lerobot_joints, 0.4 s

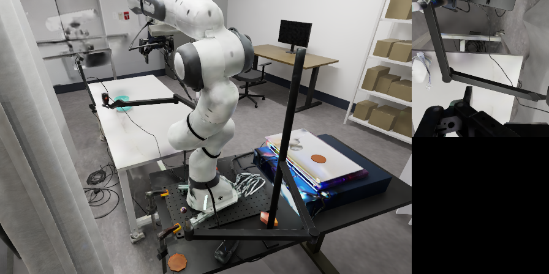R joints -89 -39 7 -121 7 93 -4, 364 87 551, 17 6 -98, -20 98 3, 87. Camera -766 255 836, 81 -28 -51, -33 -94 0
{"j1.pos": -89.0, "j2.pos": -39.0, "j3.pos": 7.2, "j4.pos": -121.1, "j5.pos": 6.7, "j6.pos": 92.9, "j7.pos": -3.9, "grip.pos": 99}

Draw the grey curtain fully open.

{"j1.pos": -85.6, "j2.pos": -39.1, "j3.pos": 10.0, "j4.pos": -120.0, "j5.pos": 7.6, "j6.pos": 94.2, "j7.pos": -6.8, "grip.pos": 100}
